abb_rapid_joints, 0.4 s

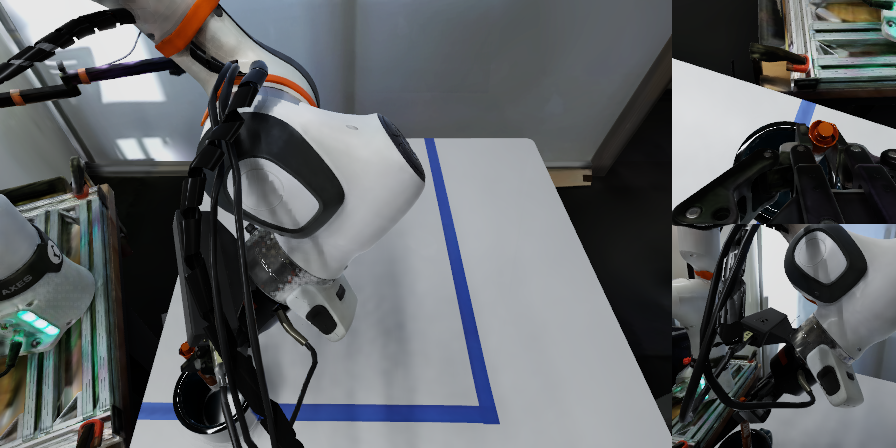R joints -17 6 -16 -135 -20 101 -20, 230 -251 163, -70 2 -72, 5 100 -1, 18. Camera 319 -480 631, 24 58 -78, 93 -37 0
MoveAbsJ [-16.6,6.5,-15.9,-134.5,-19.8,101.2,-19.7], vmax, fine, tool0;
g_MoveTo 17.8;

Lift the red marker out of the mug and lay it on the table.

MoveAbsJ [-16.2,1.3,-15.4,-131.8,-20.3,92.5,-22.0], vmax, fine, tool0;
g_MoveTo 0.0;
